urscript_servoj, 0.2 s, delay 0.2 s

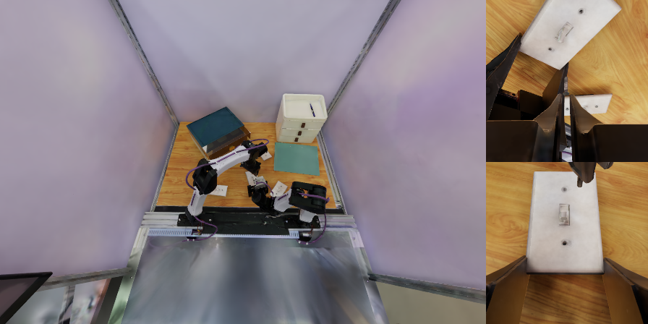R joints 73 99 21 45 52 26, 213 -42 25, 91 26 -33, 28 -96 1, 69. L joints -50 119 107 -74 -2 -103, 251 -38 114, 6 -3 -100, 80 -60 7, 5. Camera -158 25 954, 50 1 -86, 2 -100 0
servoj([1.2743, 1.7275, 0.3676, 0.7904, 0.9150, 0.4578]) # right
rq_move(48) # right
servoj([-0.8721, 2.0782, 1.8736, -1.2984, -0.0262, -1.8003]) # left
rq_move(240) # left

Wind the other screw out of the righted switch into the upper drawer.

rq_move(88) # right
servoj([-0.7456, 2.1456, 2.1493, -1.4620, -0.0733, -1.2672]) # left
rq_move(255) # left
